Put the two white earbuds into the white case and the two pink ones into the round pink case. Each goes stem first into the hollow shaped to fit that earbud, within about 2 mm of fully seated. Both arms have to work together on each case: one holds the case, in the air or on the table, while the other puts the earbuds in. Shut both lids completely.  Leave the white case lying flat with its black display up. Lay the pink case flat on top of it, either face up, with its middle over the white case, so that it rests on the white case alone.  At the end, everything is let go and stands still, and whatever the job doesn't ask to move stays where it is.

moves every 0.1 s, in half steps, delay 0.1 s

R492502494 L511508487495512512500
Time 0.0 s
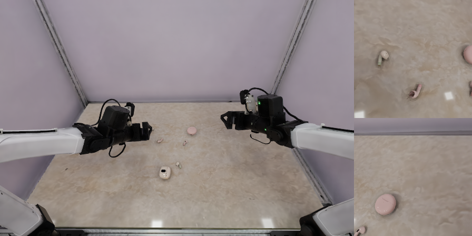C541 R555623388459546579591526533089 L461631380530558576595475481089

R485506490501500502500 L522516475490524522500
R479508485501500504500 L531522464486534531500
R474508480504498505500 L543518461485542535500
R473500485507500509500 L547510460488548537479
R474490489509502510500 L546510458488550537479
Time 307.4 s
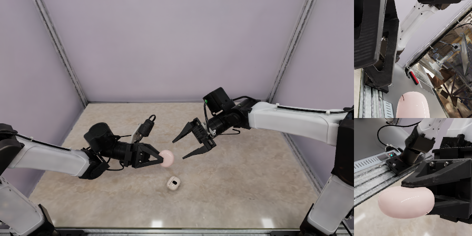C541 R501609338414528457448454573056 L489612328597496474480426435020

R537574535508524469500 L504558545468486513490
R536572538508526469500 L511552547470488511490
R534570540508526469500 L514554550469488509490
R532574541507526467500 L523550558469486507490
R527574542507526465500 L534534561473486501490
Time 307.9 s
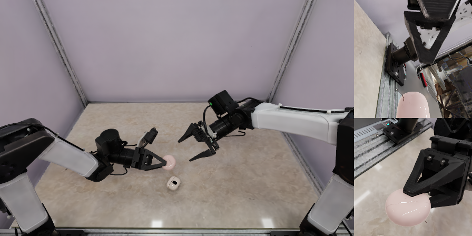C541 R505618343415541468452460578065 L490628335598505483496412453020

R522576542504526463500 L541524563477488498490
R516582543500528463500 L546528560476488503490
R510584543497528461500 L547530549475488507490
R507578538497524468500 L540516537483490505490
R504572534498520471500 L525506522488494503490
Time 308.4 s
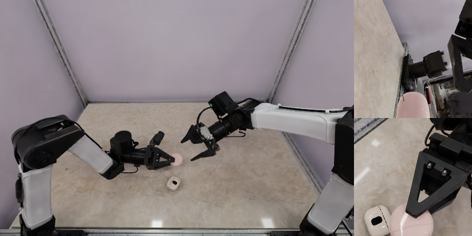C541 R508626349420556480456467584065 L497639347599510493507405469020

R497558528500516477500 L517498508492498500490
R493546521501512483500 L511490501
R490540517502510487500 L510486499
R485536515504508491500 L512486499
R481534514504508493500 L512486497
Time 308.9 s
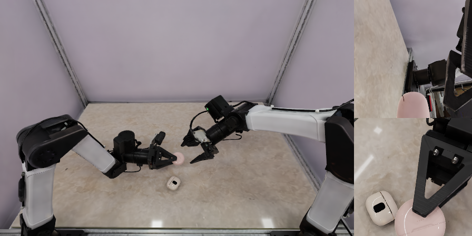C541 R507631350423561482458472586065 L497641348599511495509404473020

R477540513505506495500 L510488497
R475544513505506495500 L506492498
R477546513505506495500 L502496499
R485542515505506495500
R487540514505506495500
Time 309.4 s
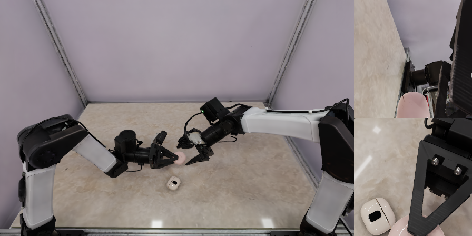C541 R503633349423561483459472587065 L499640348599510494508404474020

R489542513504506493500 L499496498
R488546510504506493500 L499496498
R486548508504504493500 L499496498
R488546510504504493500 L499496498
R494542510502504493500
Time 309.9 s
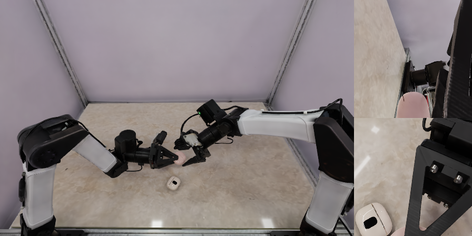C541 R501634349423561483459472587065 L499640348599510494508404474020

R499540513502506493500 L499496498
R501534512505506495500
R501534512505506495500
R501534510504504493500
R502532508502504493500
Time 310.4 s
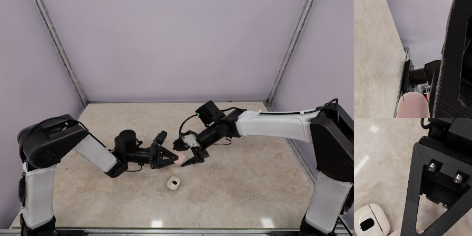C541 R500636350423562485460471587065 L499639348599510493508404474020

R502526506
R502514501
hold
hold
R499496498
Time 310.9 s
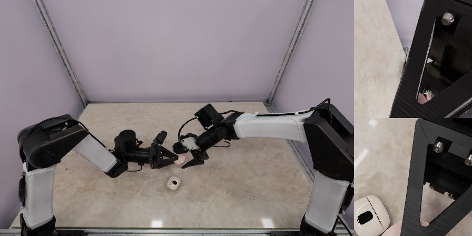C541 R500640351425564486460472587065 L499639348599510493508404473020

R499496498
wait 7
R499498498500500500460
R499496498500500500460
R500498500500500500460
R501498498500500500460
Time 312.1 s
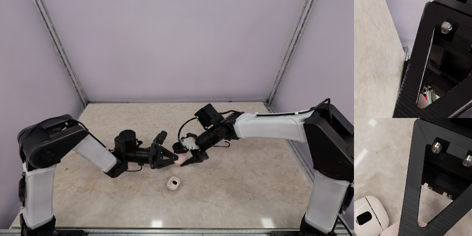C541 R500640351424564487460471587049 L499639348599510493508404473020

R501498498500498500460
R501498498500500500460
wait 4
L501500502500500500515
L501500502500500500515
L501500502500500500514
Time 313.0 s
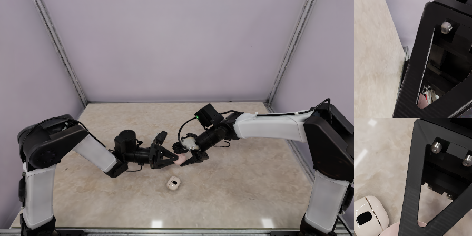C541 R500640351425564486460472587049 L499639348599510493508404473026

hold
R501496504
R501496504
R501496504
R501496504 L476498503
R501496504 L449498504
R504502501496498499490 L434498502
R506510498491498498490 L423498501499502502500
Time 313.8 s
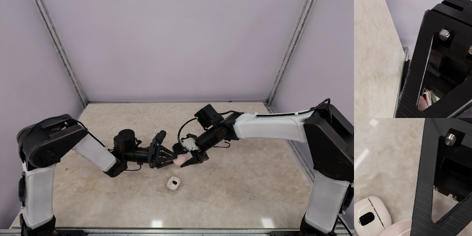C541 R500640350425564486460472587049 L496640349599510494508404474034

R512524492482496495490 L441492496501506502500
R513534488476494494490 L460494491502510501500
R513540486471494494490 L473504487499510504500
R511544488472494496490 L479512485495510505500
R507538490474494497490 L482514487495508505500
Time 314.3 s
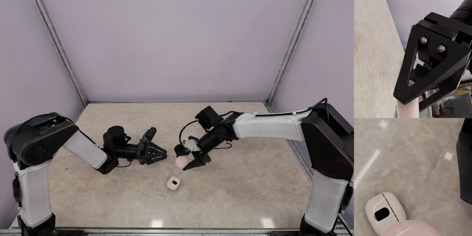C541 R503644348428566480459482589049 L488638352599509494508404474034

R504528491479494500490 L485510490495506505500
R502524493481494499490 L487510491495506505500
R500524494482494501490 L487510491495504505500
R501524496482494501490 L488506493497504503500
R501524498482494501490 L488504495
